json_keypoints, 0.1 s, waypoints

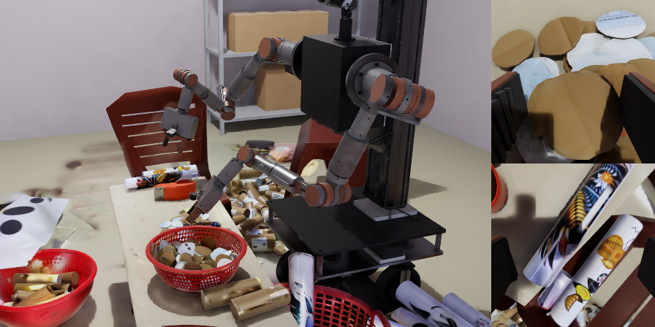R 463 -453 162, 30 -1 -95, 63 -75 20, 72. L 510 3 62, 63 -17 -76, -32 -94 -6, 54. Camera 944 1739 902, -32 -88 -34, -94 34 0
{"right": {"points": [427.3, -452.0, 276.5, 434.4, -418.5, 152.7, 492.1, -487.6, 171.4]}, "left": {"points": [435.3, 22.9, 153.6, 498.4, -31.9, 60.0, 522.3, 37.6, 64.3]}}

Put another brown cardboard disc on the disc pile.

{"right": {"points": [427.4, -452.0, 276.5, 434.4, -418.5, 152.7, 492.1, -487.7, 171.4]}, "left": {"points": [435.2, 22.2, 147.9, 498.8, -31.9, 54.5, 522.0, 36.1, 58.6]}}
